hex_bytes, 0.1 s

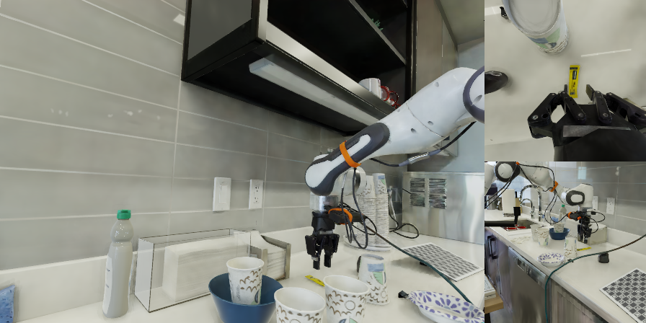R 269 255 799, 0 100 -2, -83 -1 -56, 50. Camera 316, 0 -7 100, 100 -6 0

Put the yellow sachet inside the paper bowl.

7FD7FF8748008008006F4
